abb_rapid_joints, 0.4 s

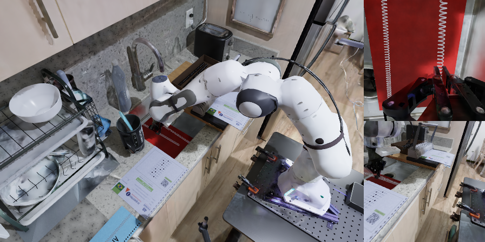R joints 16 46 -9 -91 18 137 -6, 692 133 101, 1 13 -99, -3 99 13, 10. Camera 157 654 1074, 38 -52 -77, -81 -59 0
MoveAbsJ [16.5,46.2,-8.8,-90.6,18.5,137.4,-6.3], vmax, fine, tool0;
g_MoveTo 9.6;

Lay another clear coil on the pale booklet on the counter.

MoveAbsJ [17.7,43.1,-10.2,-94.0,16.2,136.1,-4.9], vmax, fine, tool0;
g_MoveTo 0.0;
